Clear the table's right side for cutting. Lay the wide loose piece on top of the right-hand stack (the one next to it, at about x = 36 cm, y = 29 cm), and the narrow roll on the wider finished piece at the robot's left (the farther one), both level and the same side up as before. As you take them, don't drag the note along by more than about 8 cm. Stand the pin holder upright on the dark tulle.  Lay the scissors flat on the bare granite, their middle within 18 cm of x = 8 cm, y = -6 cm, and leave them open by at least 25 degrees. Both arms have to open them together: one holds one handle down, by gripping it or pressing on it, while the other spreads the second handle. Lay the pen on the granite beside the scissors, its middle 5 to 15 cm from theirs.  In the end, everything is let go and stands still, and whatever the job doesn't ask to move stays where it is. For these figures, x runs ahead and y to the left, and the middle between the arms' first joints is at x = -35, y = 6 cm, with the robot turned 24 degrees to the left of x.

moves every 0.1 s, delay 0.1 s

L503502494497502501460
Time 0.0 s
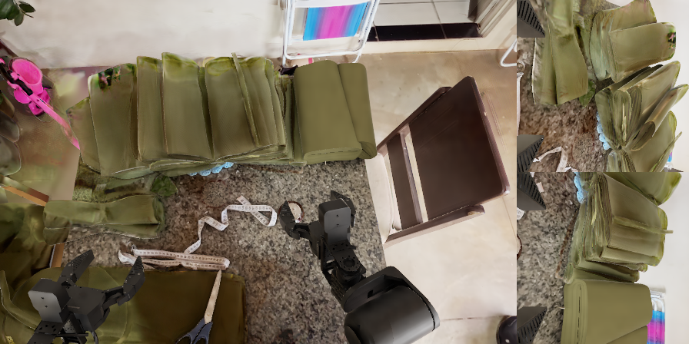C569 R532686307482559578598501522108e559678189 L424688275512558581599498487108e404673148

L507504489494503503460
L511504482492505505460
L516505476489507505460e485506527
L519506469485509507460e447495547
L506505480489505507463e447490538
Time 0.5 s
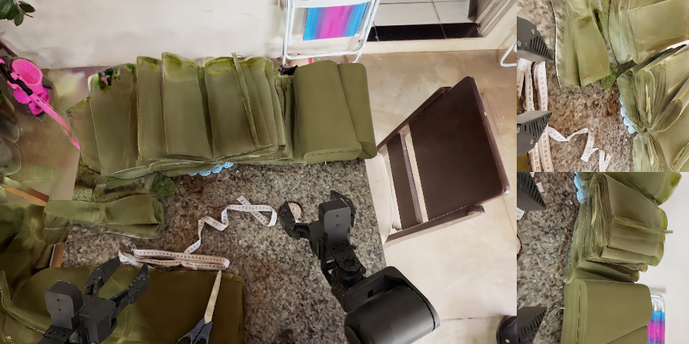C569 R532686307482559578598501522108e559678189 L431692266516570570598500478049e397673156

L511508467483509509476e421471546
L516511455478511512489e404450559
L520517443472513514500e404438574
L519526434467514516500e424438584
L515531433467513518500e447438591
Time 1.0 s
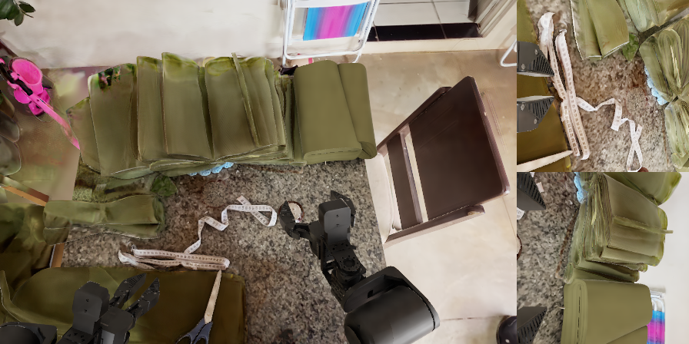C569 R532686307482559578598501522108e559678189 L444694250518587547593501462025e373662177

L514527442471513517500e471441592
L515522446474513516500e491445593
L512520453477511515500e503449587
L508519456479510515500e513457579
L502517465483508514500e516466563
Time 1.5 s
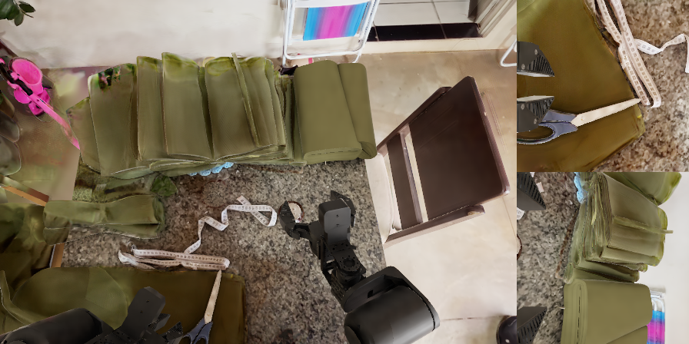C569 R532686307482559578598501522108e559678189 L455702230510599511584498446025e364644208

L499513475488507512500e517476547
L498506493496504506500
hold
hold
hold
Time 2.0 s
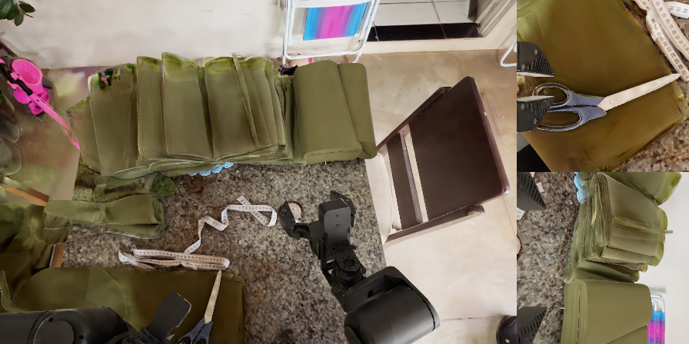C569 R532686307482559578598501522108e559678189 L454705223500600500581500441025e368637223

hold
L499506500
L499513500
L498519498
L498521497e500495503
L498518497e500492506
L496513500
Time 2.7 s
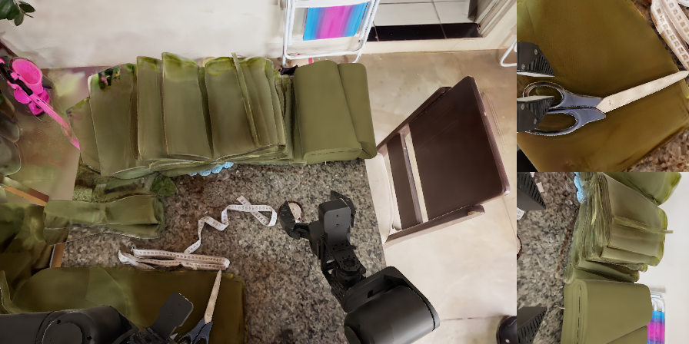C569 R532686307482559578598501522108e559678189 L454713223501600500581499441025e368637223

L498509500
L499507499
L500504499e501495504
L500502499e501494505
hold
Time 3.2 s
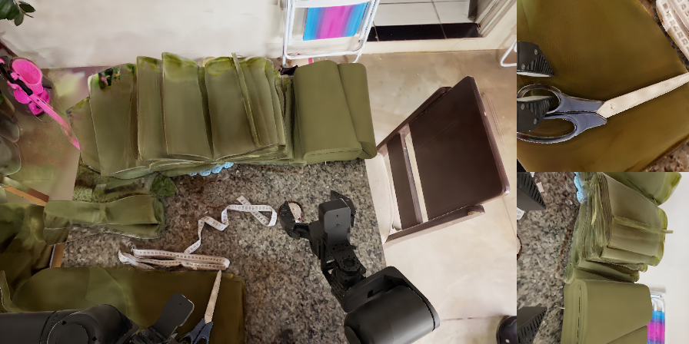C569 R532686307482559578598501522108e559678189 L454716223500600500581500441025e369636224

hold
hold
hold
L501500500501501500476
L500500500500501500476
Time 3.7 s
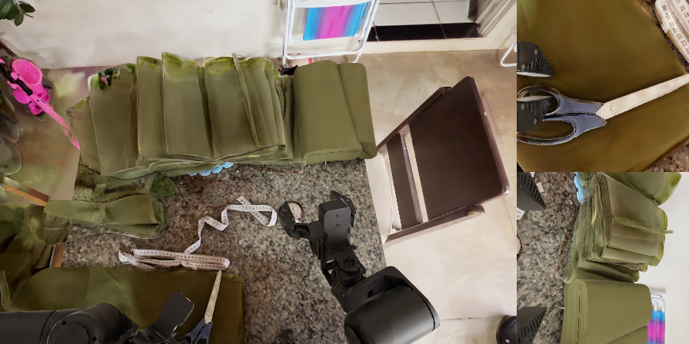C569 R532686307482559578598501522108e559678189 L454716223500600500581500441017e369635225

L500500499500500500484
L499500500500500500493
L499500500500500500493e500496502
L500500499500500500493
hold
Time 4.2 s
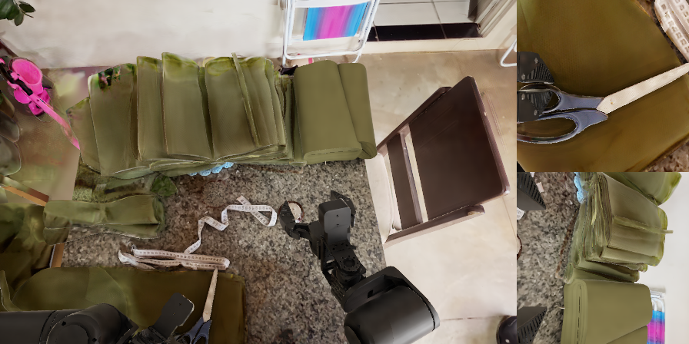C569 R532686307482559578598501522108e559678189 L454716223500600500581500441008e369635225

hold
hold
R501501494500499500460 L501494498
R502502488500498500460 L503487497
R506504478499496499460 L507475496
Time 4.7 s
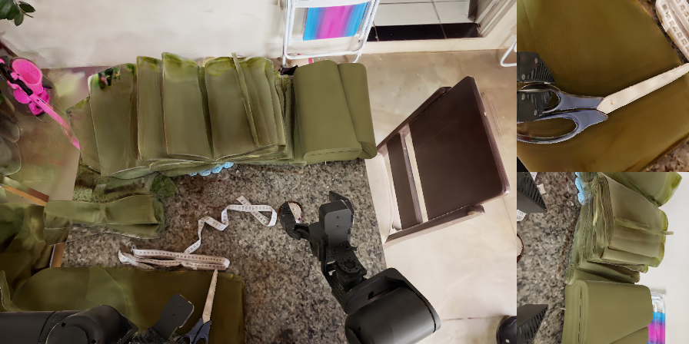C569 R532686306481559578597502523097e561677186 L454715222500600500581500441008e370634226

R507505471499494499460e532487469 L511466496e506481516
R511507459499492498460e544477451 L531471505e527483534
R515511449498491497460 L547479515
R515514442497490497460 L556491523
R515514441497490498464 L559499527
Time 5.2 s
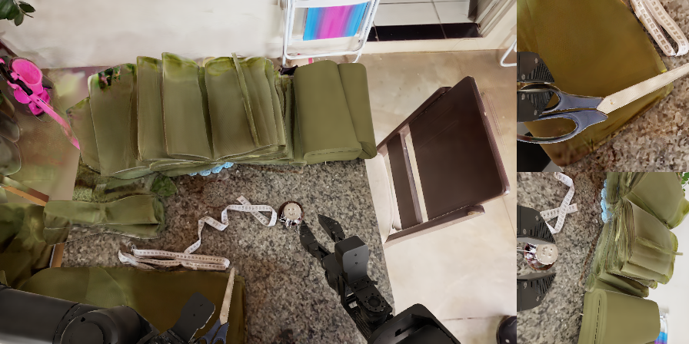C569 R536688284469560574592501539024e577663162 L472702225500600499580499440008e385629241

R515515440497490497477 L558503528e560486532
R515516439496490497491e515428434 L558503528e560480527
R514517438496490498500e505426442 L555504531
R515517438496490497500 L557504529
R505523439495490498500 L549513524e551492506
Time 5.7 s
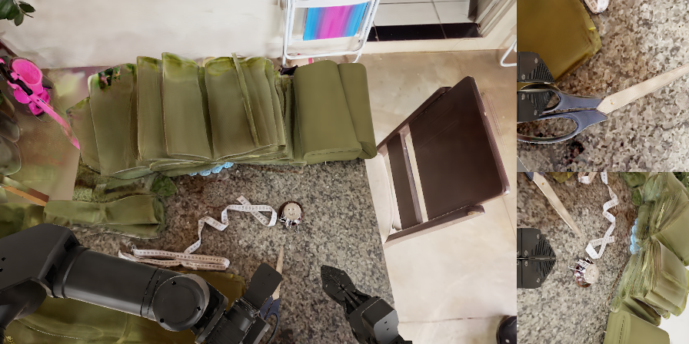C569 R541692259457562566584499555000e585637134 L499704236500600500580500440008e412627253

R494525443496490498500 L540521522e543496502
R476527460496491499500 L519526515
R463527476496492499500 L507526507
R461518490498492500500 L500522501
R468512496498493501500 L499516500
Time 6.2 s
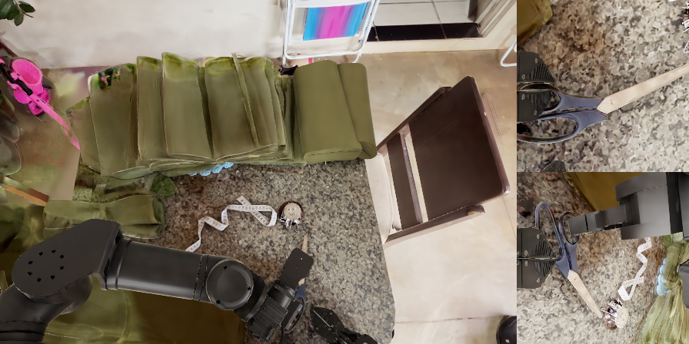C569 R531704239449567554573499569000e584622127 L513715244500600500581500441008e428628254

R477508499499495500500 L500510500
R482505501500496500500 L499508500
R489502500 L500504500
R496500501 L499502501
hold
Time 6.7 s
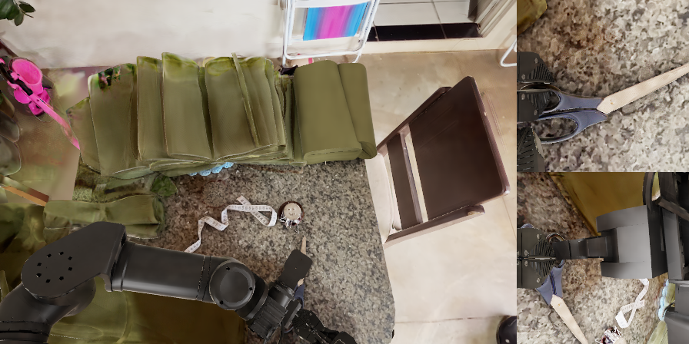C569 R524707239446567551569500573000e588627132 L513718244500600500581500441008e429630253

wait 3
R500506500
R500511500500501500500
R500514500
R499514500
R499512501500501500500
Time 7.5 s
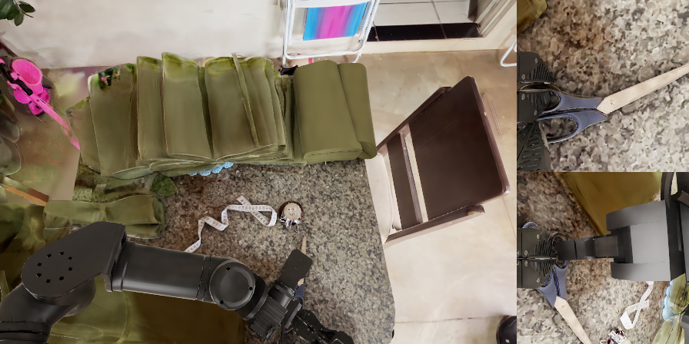C569 R524712239447567551569500572000e588629132 L513718244500600500581500441008e429630253

R499509501
R499506501
R500505500
R501503500
R504502499
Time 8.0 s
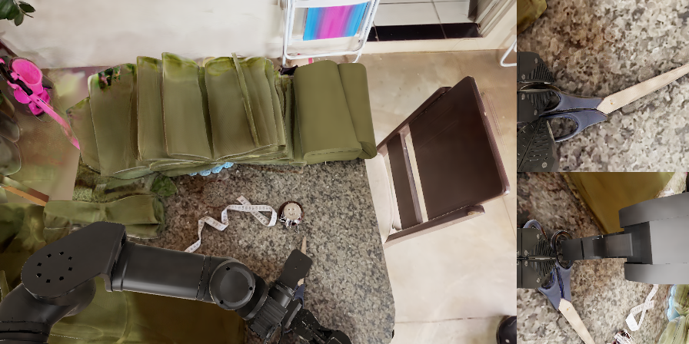C569 R523715239447567552570500572000e588631133 L513718244500600500581500441008e429630253

R509502498500496500500
R514502497500494500500
R520503498500492499500
R524505498499491498500
R527506500499491498500
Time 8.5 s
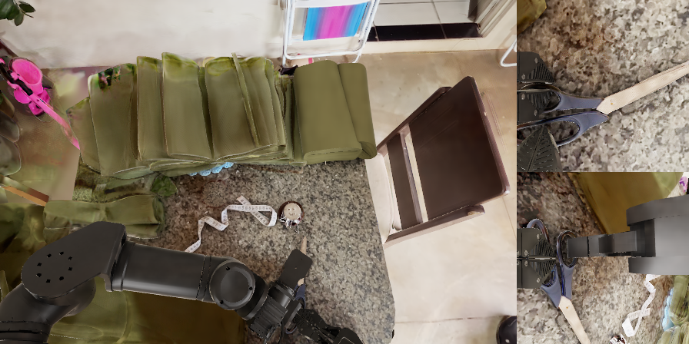C569 R527714239440565546561501579000e591629136 L513718244500600500581500441008e429629253

R527506502499492498500
R525506504499493497500
R524507504499494497500
R520507504499496498500
R517507503499498498500
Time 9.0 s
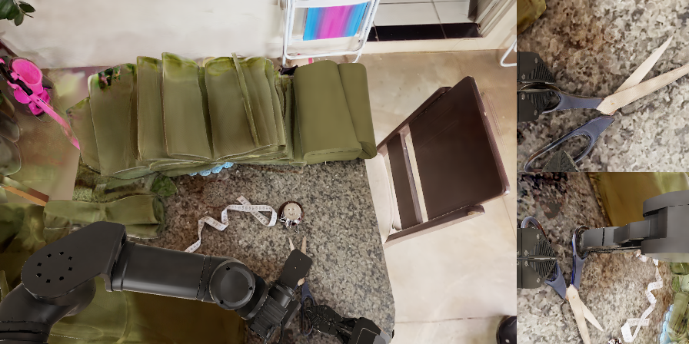C569 R535713240433565536548500588000e597628142 L513718244500600500581500441008e429629253

R513507502
R510507501
R509507500
R509507499
R509507499
R509507499
R509507499
R508507499
R508502499 L500500499500500500514
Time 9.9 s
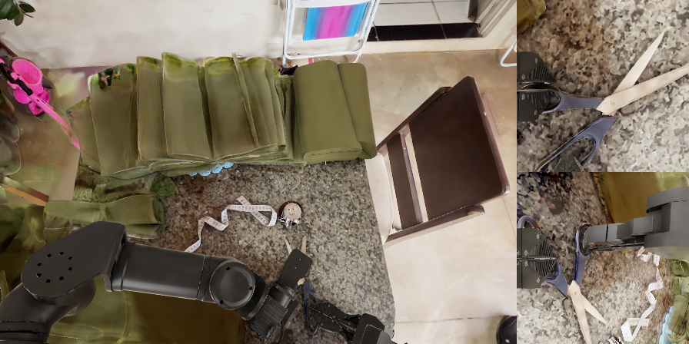C569 R536713241433565535546500589000e598628143 L513718244500600501581500441008e429629253

R509496499 L500500499500500500514
R508486499 L501500499500500500511
R504476499 L502499498499500499505
R513469500 L502494498
R523467500 L501489500
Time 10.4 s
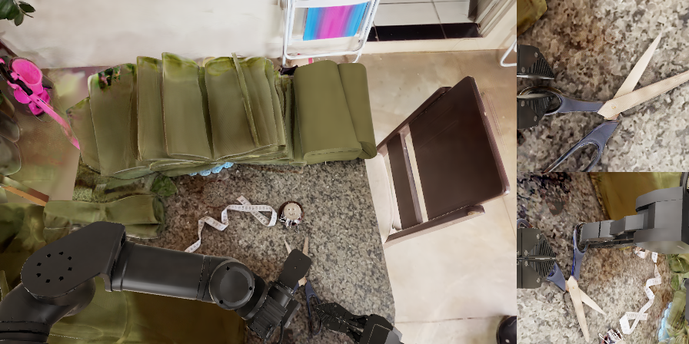C569 R539707241434567535547501588000e598624140 L512718244500600500581500441020e429629253

R526474502 L502481501
R523481502 L503476503
R518487501 L504478502
R515491500 L503482503
R508495500 L502489502
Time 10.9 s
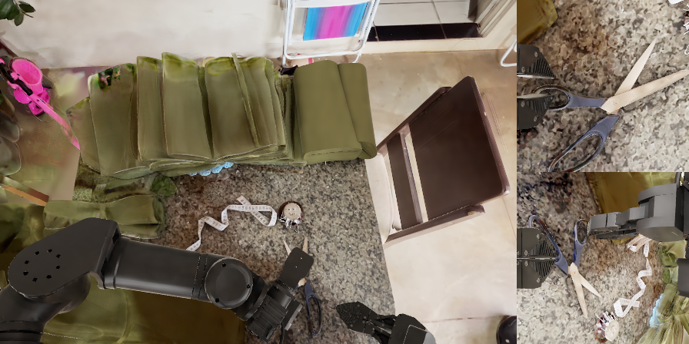C569 R550696241434567535547500588000e596619137 L512710243500600499581500441020e427626254

R504498500 L502494503
L502497502
L502497502
L502497501
L502497501
L502498501
hold
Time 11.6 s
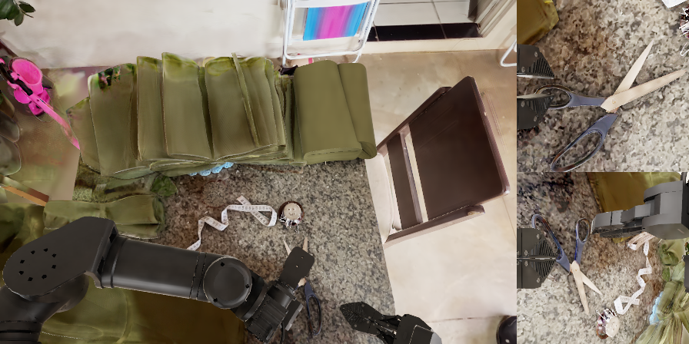C569 R551695241435567535548500588000e596619136 L513709243500600500581499441020e427625254

hold
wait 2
L502499507502500499540
L504499515504500498540
L507498527506500496536
L509497535507500494518
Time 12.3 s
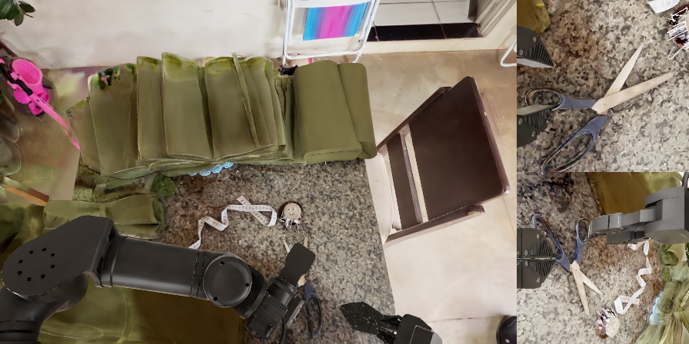C569 R551695241435567535548500588000e596619136 L514708248503600504581500441053e427624255

L511496548510499492508
L513495557513499491500
L514495561513499491500
L514495560513499491500e497513497
L513495560513499491500e497517496
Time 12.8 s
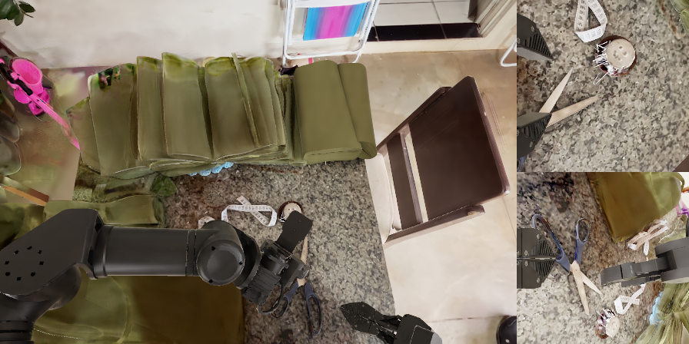C569 R551695241435567535548500588000e595619136 L521706276518595526581500441066e425623255

L515498553510499490500
L511498544509499493500
L508499535507499495500
L506501524505500496500e502510497
L503501519504499497500e501511497
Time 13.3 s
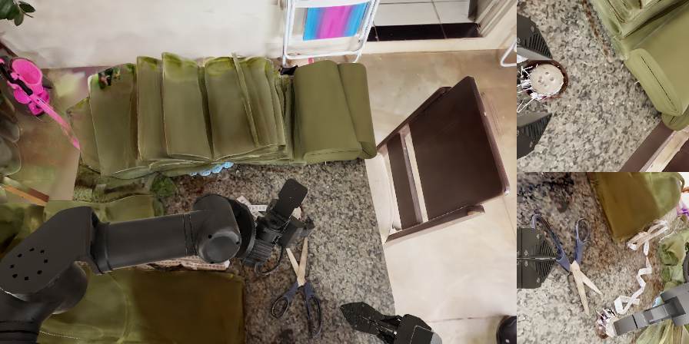C569 R551695241435567535548500588000e595619136 L527703302531584544581501442066e425627254

L502503506
L501502501
L500502499
L500502499
L500502499
L500502499
hold
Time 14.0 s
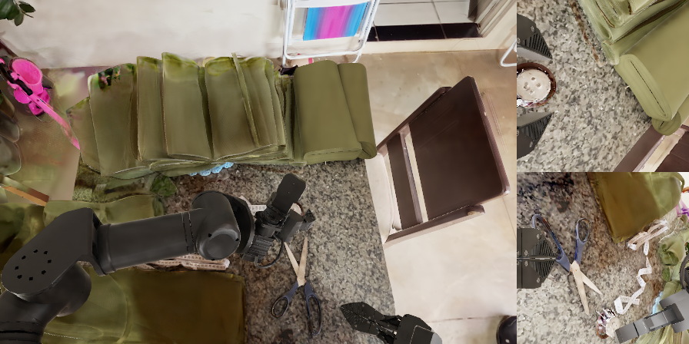C569 R551695241435567535548500588000e595619136 L528703304532583545582500442066e425629253

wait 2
L500507499
L499513499
L499519499
L499522499
L499519499
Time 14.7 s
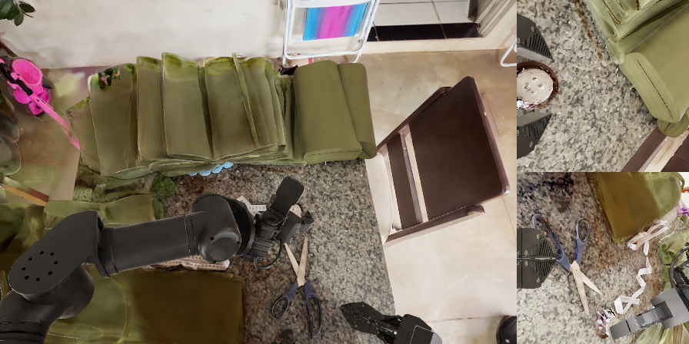C569 R551695241435567535548500588000e595619136 L528709304532583545582500442066e426631253

L499515498
L500509500e501511496
L500508499e501511496
L500504498
hold
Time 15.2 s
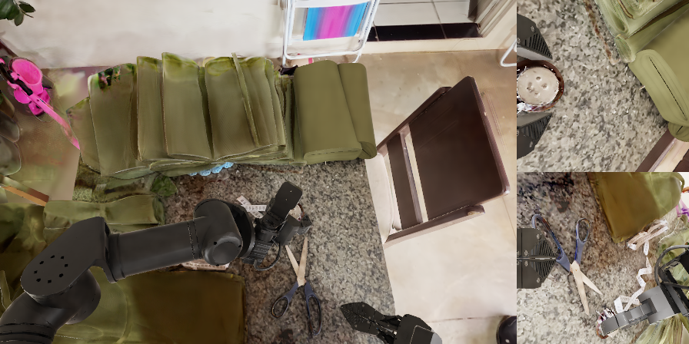C569 R551695241435567535548500588000e595619136 L528715303532583545582500442066e427636251

hold
hold
hold
L500500500500501500460
L500500500500500500460
L500500501500500500460
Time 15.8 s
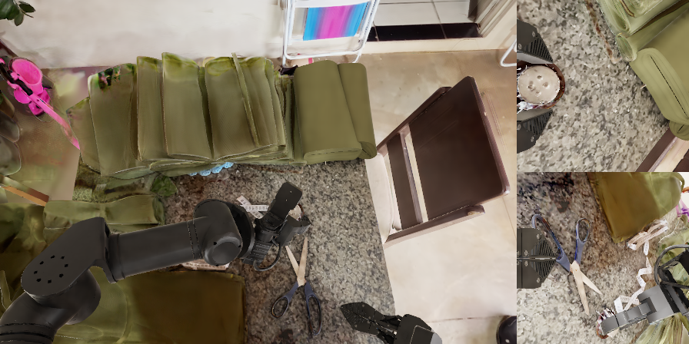C569 R551695241435567535548500588000e595619136 L527715303532584545582500442044e427636251

L500500501500500500460
L500500501500500500460
L500500500500500500460
L500493500
L500486500
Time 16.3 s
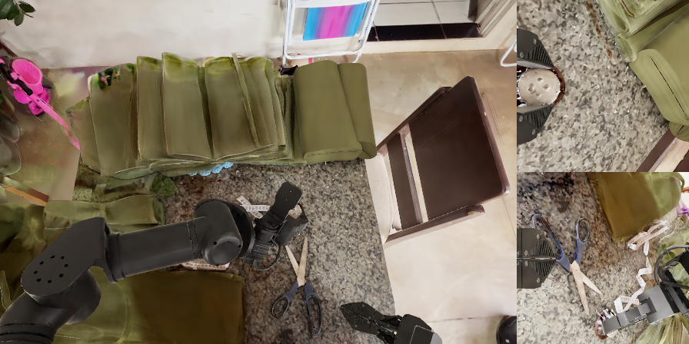C569 R551695241435567535548500588000e595619136 L527715303532584544582500442044e426636251

L500472501
L500462501
L486461487
L471465473e458504497
L461483462e450515489
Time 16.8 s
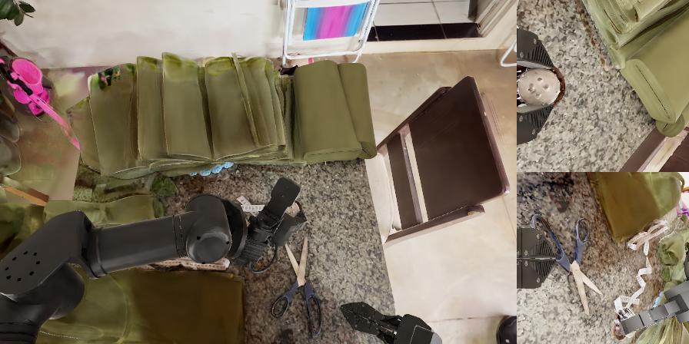C569 R551695241435567535548500588000e595619136 L519699298530584546582501443044e416632251

L461495455
L457502452
L458501453
L457501454e453515471
L457502453e453514466
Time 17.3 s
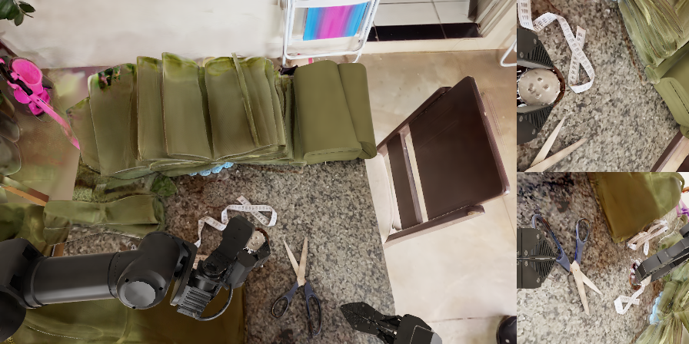C569 R551695241435567535548500588000e595619136 L497699276531584545582501443044e390638240

L457501453
L456500454
L455501454
L456502453
L463509458e464494450
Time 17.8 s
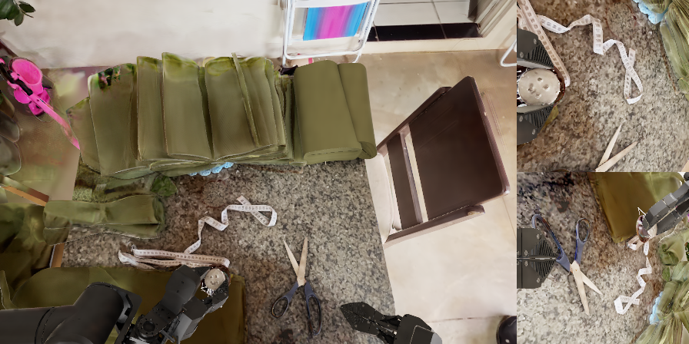C569 R551695241435567535548500588000e595619136 L475700256531583546582501442044e369639222

L468517464e471494452
L481522476
L491524487
L498519494
L498516497
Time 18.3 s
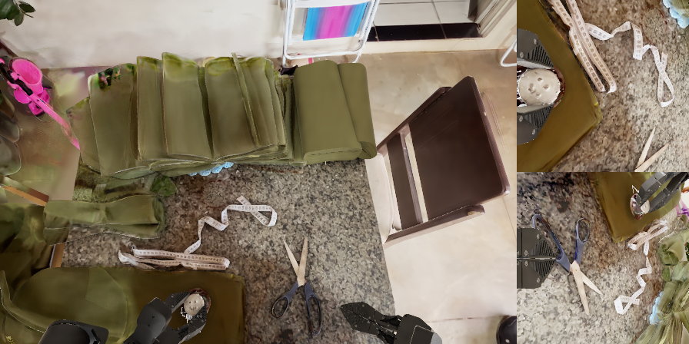C569 R551695241435567535548500588000e595619136 L464708245532583545581500442044e358637206

L501510498
L501508499
L501504499
hold
hold
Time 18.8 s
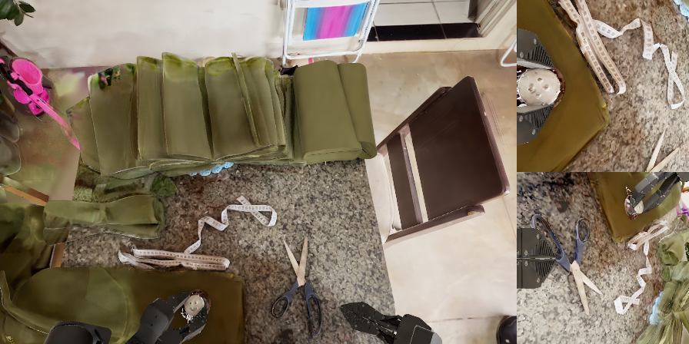C569 R551695241435567535548500588000e595619136 L464713244532584545582500442044e359638205

hold
L501499499500500500521
L501499499500500500521
L501499499500500500518
L500500500500500500508
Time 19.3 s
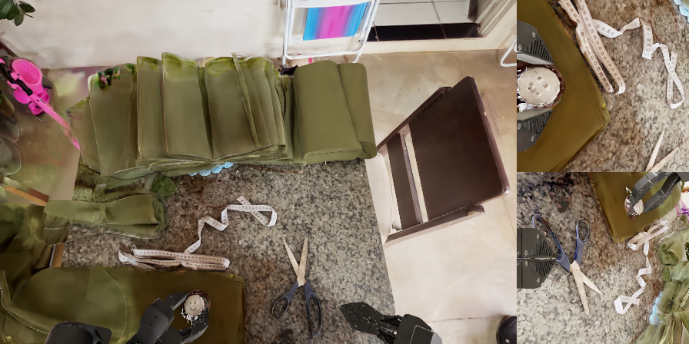C569 R551695241435567535548500588000e596619136 L464712244532584545582500442059e359638205

hold
hold
hold
R502499507500501500540 L500494500
R503497513501503500540 L500489500
R507495526501506499540 L500478502
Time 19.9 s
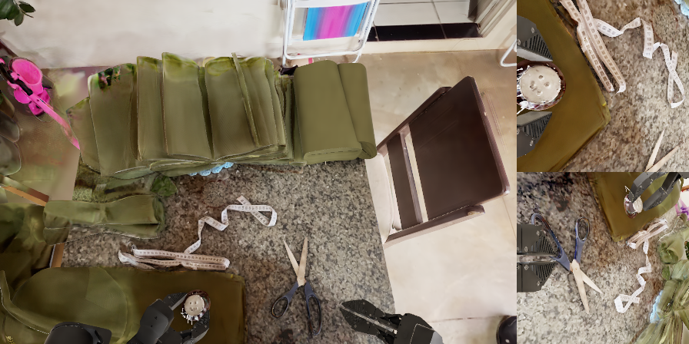C569 R552695243435567537550500587025e597620138 L464711243532584544582499442064e358636205

R508493534501508500540 L499471502
R509487548502510500540 L495461507503500498500
R512486557502512500532 L489455511505499497500
R512484562503512500518 L485463514509498496500
R514485563502513500507 L485473514511497494500
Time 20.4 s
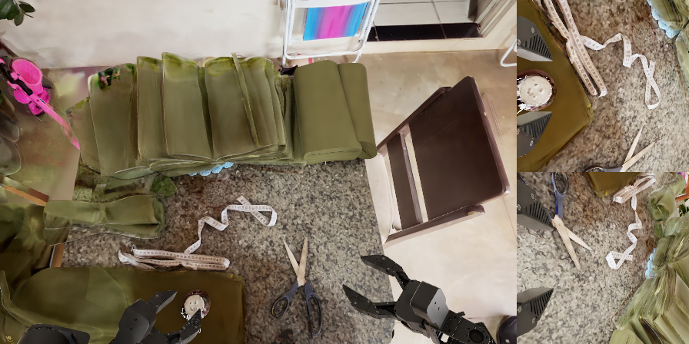C569 R557691264443566549565500576076e602627148 L461695246534581548582499443064e354629202

R514486562502513500500 L485485507507497495500
R513486562502513500500e512520548 L488491504504498496500
R513488562501514500500e510517551 L494497502
R512487564502514500500 L497500500
R512490563502513500500 L500500499
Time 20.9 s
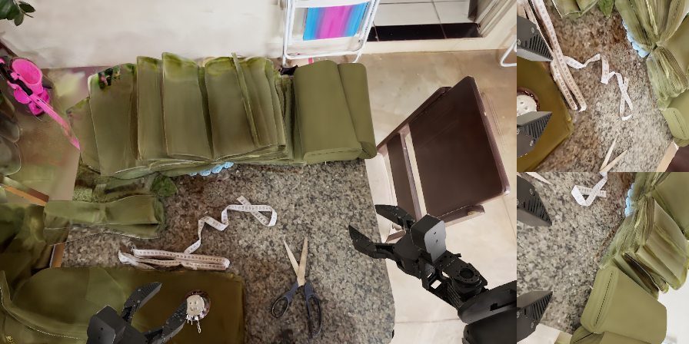C569 R565685299460565565585499553080e608634174 L456688249537573557584499446064e350619190

R512494562502513500500
R513496563501513499500
R512497563501513500500
R512498564502514500500e484517554
R510499564502514500500e472530554
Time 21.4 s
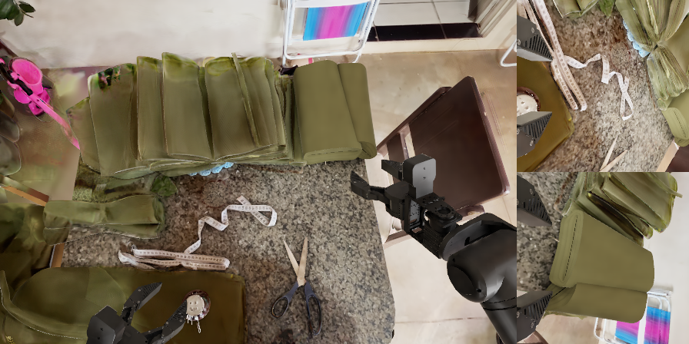C569 R573686330479564574596498529080e606636202 L456688249537573557584499446064e350619190

R504499565502513501500
R506500566502514501500
R505503563502514501500
R504505560502513501500
R503505549501510501500
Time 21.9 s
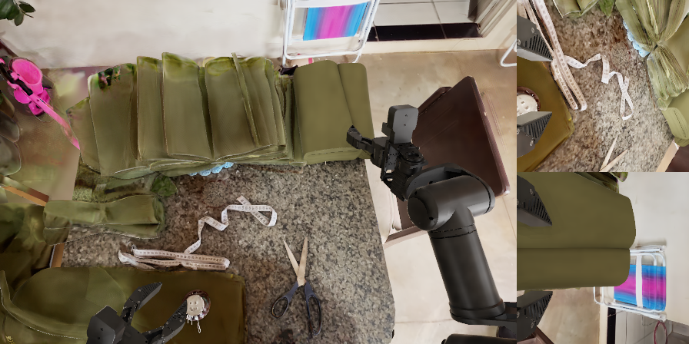C569 R577690361498562578600499504080e589645226 L456688249537573557584499446064e350619190

R502503538501508501500
R503500528501506500500
R501501520500504500500
R501499511
R500498504
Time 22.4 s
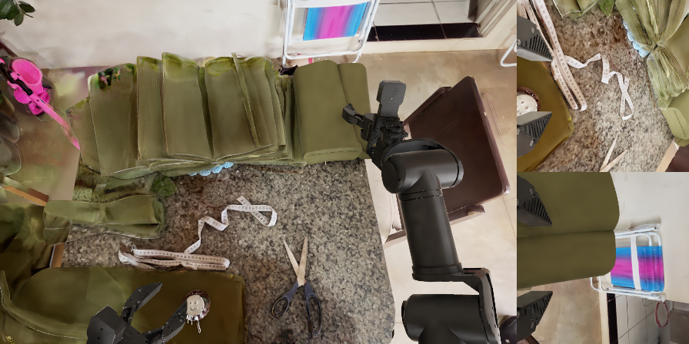C569 R578692374505562578600499494080e578644239 L456688249537573557584499446064e350619190

R501498501
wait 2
R500505501
R500511501
R499522499
R499529498
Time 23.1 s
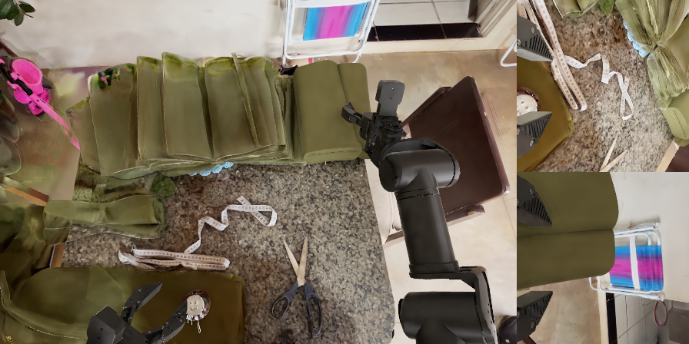C569 R578694375505561579600499494080e576644240 L456688249537573557584499446064e350619190

R500530497
R499525498
R500518499
R499515499
R500511499
